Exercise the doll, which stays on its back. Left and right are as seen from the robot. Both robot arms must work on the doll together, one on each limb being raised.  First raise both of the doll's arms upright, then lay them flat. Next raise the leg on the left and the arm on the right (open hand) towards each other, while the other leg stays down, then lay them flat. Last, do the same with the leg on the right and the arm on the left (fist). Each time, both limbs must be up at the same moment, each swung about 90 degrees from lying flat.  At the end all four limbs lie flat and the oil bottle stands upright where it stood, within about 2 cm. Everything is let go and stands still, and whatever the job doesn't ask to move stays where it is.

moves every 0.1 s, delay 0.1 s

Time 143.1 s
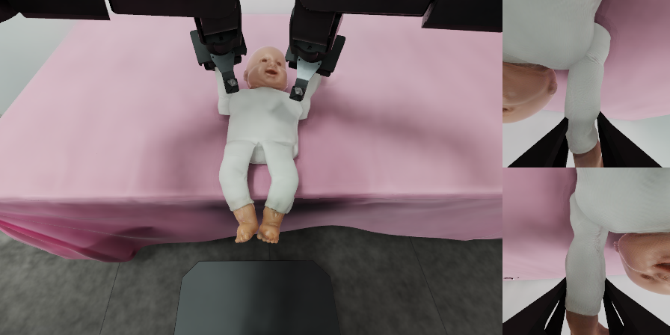C560 R536579362528579555408505539045e579509309 L481580365492584553403506476034e431505308

R483499479515486492490e497505502 L504489481517511506490
R489502481510493495490e493498502 L504494483512506504490e493504499
R495503486508496494490 L504497485508503501490e495504499
R496502492504498497490 L501496492504501501490
R495503494e494496501 L501496496
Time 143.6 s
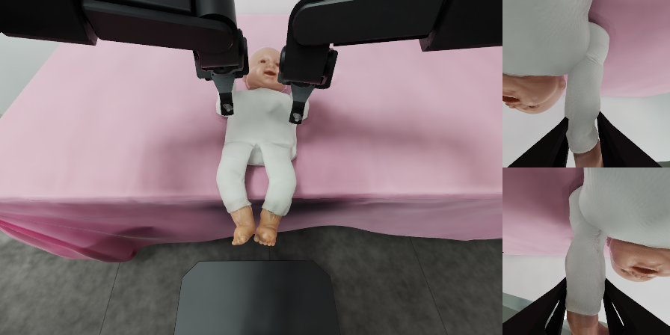C560 R532577356527561575404508528045e578510310 L483577359493569572401501489034e428507308

R495503495e495496501 L499496499
R496502495499497498490 L499496499
R495502495 L499496500
R495502495 L500496499
R495502496 L499496500
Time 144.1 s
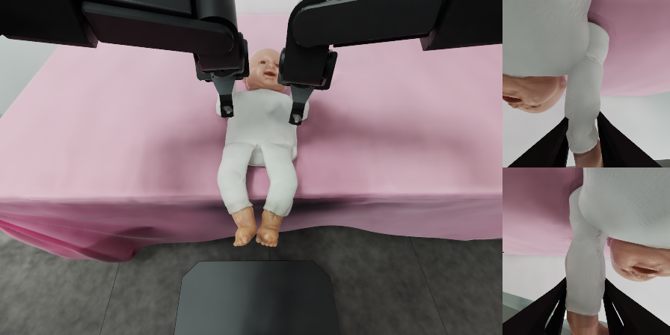C560 R532577356527561575404508528045e578509310 L483577359492568573401500489034e428507308

R496502496 L500497500
R497502497 L500497500
R497502497 L501497500
R498501498 L501497500
L502498500
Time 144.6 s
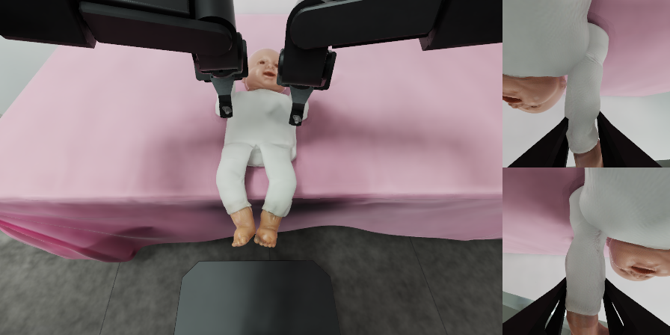C560 R531577355526560575404509526045e577508310 L483577359492568573401500489034e427507308

L502498500
L502498500
L501498500
R501501503495500503490 L500499504494500498490
R503502507490501505490 L498500509489499497490
R508504509483509509490e498477496 L493501515484493495490
R514506514479516512490e493470496 L492502519480487494490
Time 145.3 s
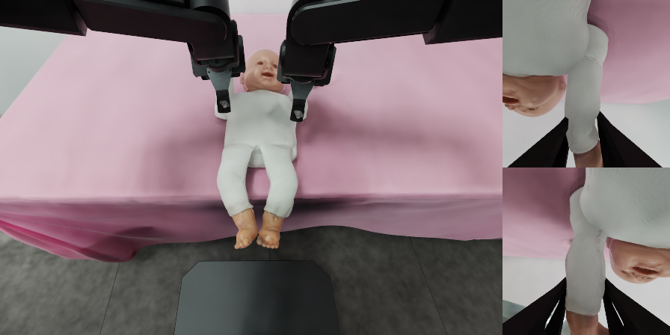C560 R531578357523569569403508525045e577507310 L481578359493577563401502486034e428504307

R519504517482522511490 L492504519481481492490
R518504517486524510490 L489503518484478493490
R518505511487527512490 L486503514486476491490
R520506509489529513490e499499500 L485505511488474490490
R519508506490530515490e504498499 L484505509489474489490e498508502
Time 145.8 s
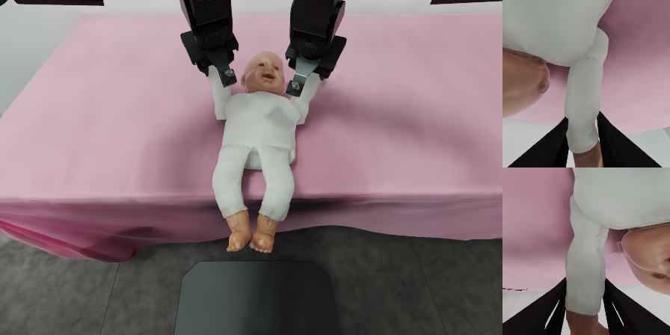C560 R538582358526590534416504555045e575500309 L474582363489594531412505453034e431502308

R524505506493530513490 L487506504489474486490e495507500
R524506502495530514490 L487507499491475486490
R523508498495531516490 L486508498492475485490
R523509495496530516490 L488511493492475483490
R521510492497529516490 L489512492493475484490e474510492
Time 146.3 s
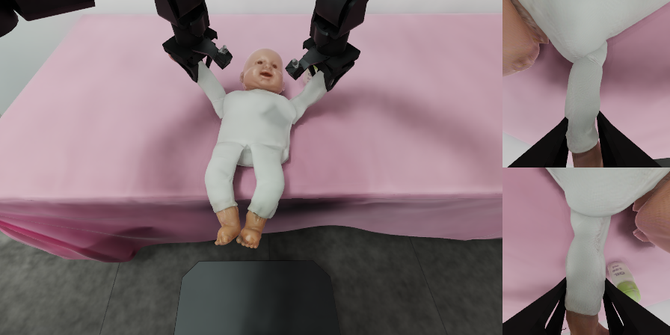C560 R544586355514599510451498587045e582501307 L466586362500599512443509418034e424509307

R520512489498528517490 L491514489494476482490e470509488
R516513483498527520490e556521479 L490517485495478484490
R511516480499524521490e558528475 L491521481495481481490
R509519479500523524490 L493523478496483479490
R508520483502516525490 L497526482496489475490
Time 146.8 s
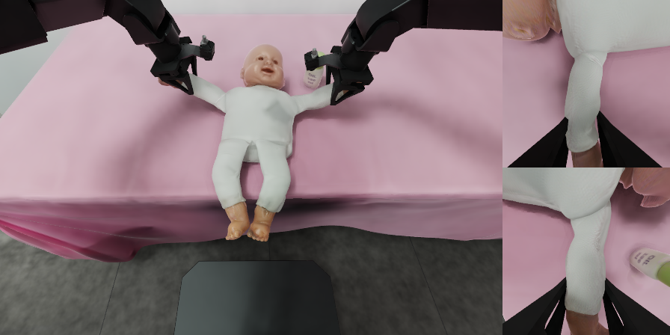C560 R550592350486599509497491600045e602508299 L462592357529595510485515402034e408516300

R507521487503510526490 L499529486497495473490
R507519493504505524490 L503526492497497476490
R506518496504502522490 L505523494498499479490
R505513500503502516490 L504517496499500486490
R504510502502503512490 L503514496498499490490
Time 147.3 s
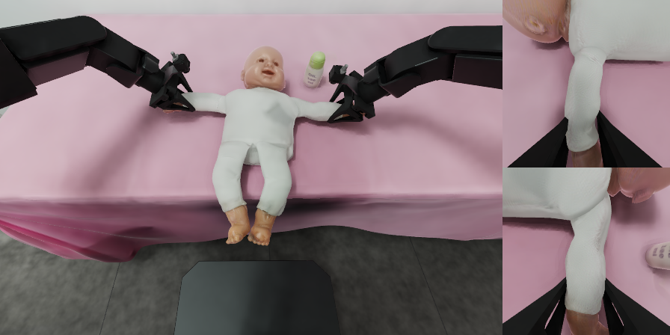C560 R550603346446582518512487598045e617521289 L461602353567574511501515401034e397530292

R505505503502502508490 L503510498499500494490
R506503503501502505490 L503508498499500497490
R507500503 L503506498
R507499503 L503505498
R507498503 L503505498
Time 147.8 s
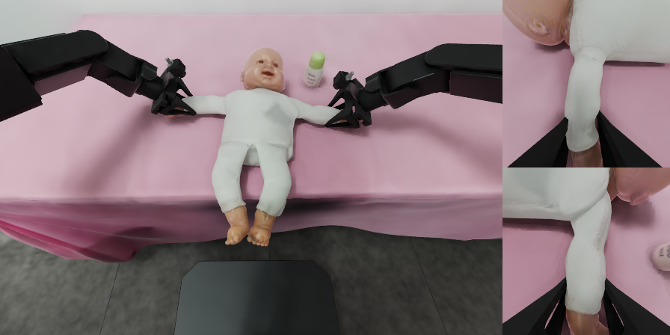C560 R550605346440578518512486598045e618525288 L461603353571570512502515401034e397533291

R507498503 L503505499
R507498503 L503505498
R507498503 L503504499
R505498503 L503504499
R505498504 L502504498
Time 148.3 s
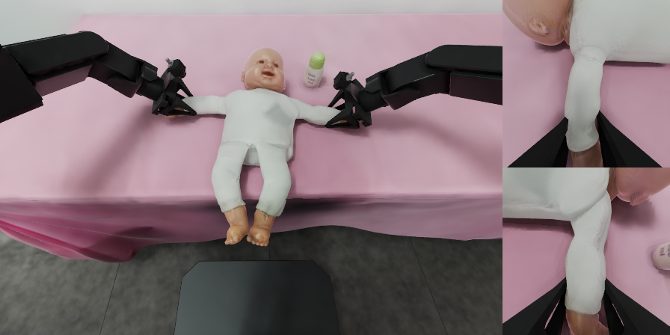C560 R550605346440578518513487598045e618526288 L462603353571570512502515401034e397533291

R504497504 L501503498
R502497503 L500502497
R501497502 L500501498
R501497502
R502497502
R501497502
R501497502
R500497502
R500497501
R500498501
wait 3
L500495500500500500531
L500491500500500500531
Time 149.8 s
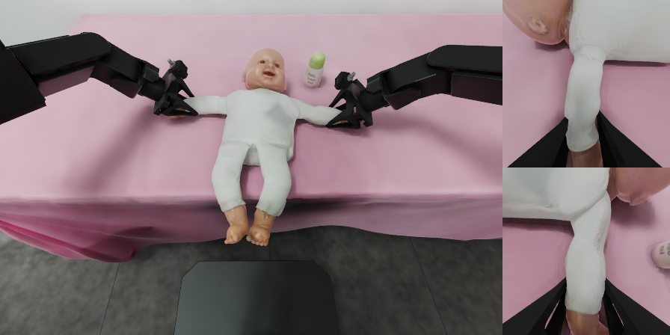C560 R550605346440578519513487598045e619526288 L462604353571570511502515401038e397533291

L500484502501499499531
L498478504502499499513
L489465501502499499522
L482451500502498499517
L478441484512499498510
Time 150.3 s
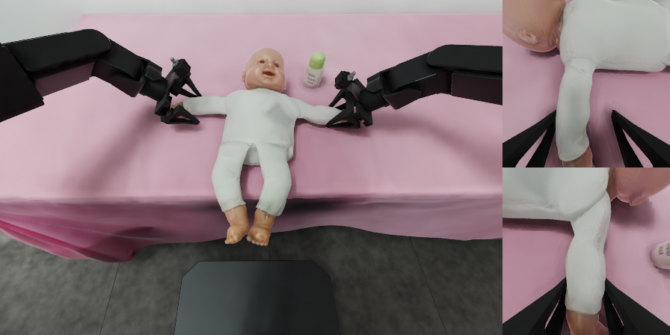C560 R550605346439577519513487598045e619526288 L463598349571570507499511401086e393531286

L482441464520501496500
L492455435526507495500
L503467427530509494500e452502424
L513483416529512492500e462507427
L515488416531512491500
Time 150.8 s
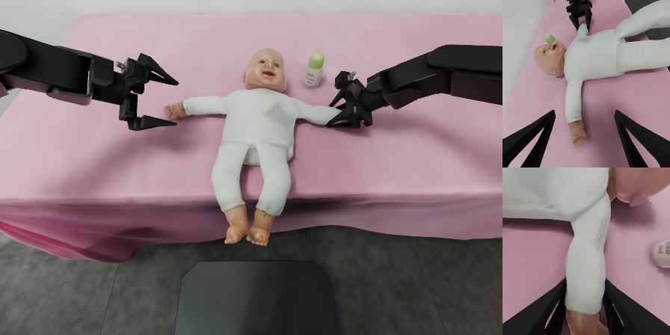C560 R550605346439577519513487598045e619526288 L460581326578554532495556417087e374527262

L512491422531511492506
L512497424529510492506
L513506426528509492506
L513515425526509493500
L513524429524507494500
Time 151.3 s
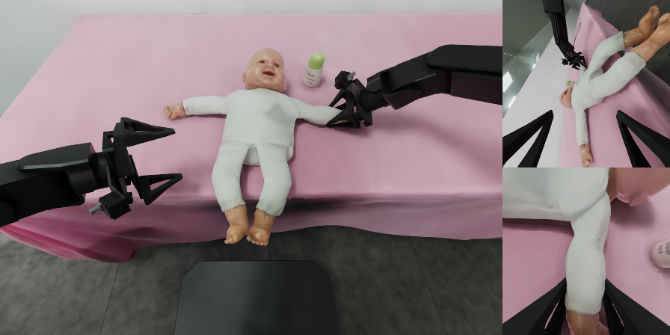C560 R550605346439577519513487598045e619526288 L467580295589521540494593463093e367531243

L513530436523505494500
L516540451516504495500
L516548466512502498500e515554497
L515542486507500501500e515544496
L514536501
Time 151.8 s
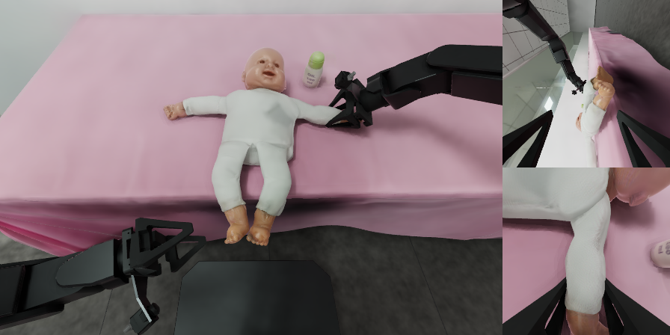C560 R550605346439577519513487598045e619526288 L478595266594499533502600498094e372551242

L511521512502498501500
L510514511
L504509510
L501504510
L497501509
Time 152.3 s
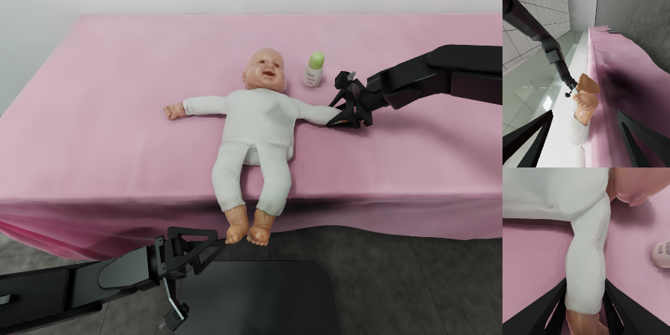C560 R550605346439577519513487598045e619526288 L485603266594498534503600498094e377563243

L496500509
L495500508
L495500509
L495500509
L495500509
L496499506
L497498505
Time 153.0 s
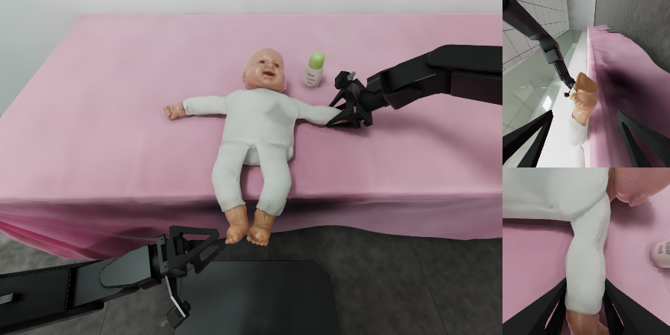C560 R550605346439577519513487598045e619526288 L485604267594499534502600498094e377564243

L497498504
L498499502
L498499501
L498499501
hold
hold
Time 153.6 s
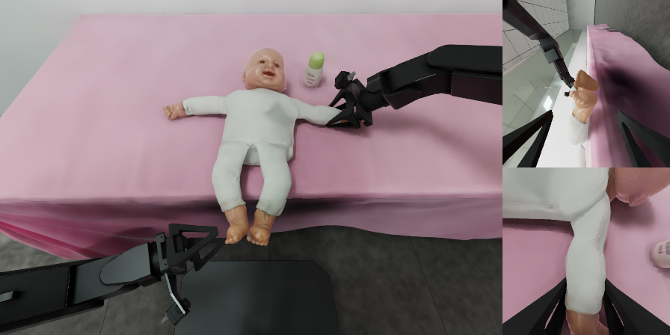C560 R550605346439577519513487598045e619526288 L485604268594499535501600499094e378564244

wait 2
L508499506
L516499513
L525496516
L533495513
L528495508500501498492
